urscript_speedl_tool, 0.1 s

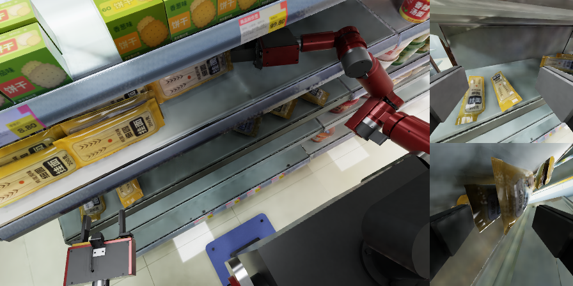R 54 508 500, -99 14 -1, -5 -46 -89, 69. L -287 691 102, -16 10 98, 99 4 16, 78. Camera 1173, 0 91 42, 100 0 0

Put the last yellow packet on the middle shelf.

speedl(in_tool([0.028, 0.047, 0.012, 0.00, 0.00, 0.00]), a=5) # right
rq_move(26) # right
speedl(in_tool([0.000, 0.000, 0.000, 0.00, 0.00, 0.00]), a=5) # left
rq_move(0) # left
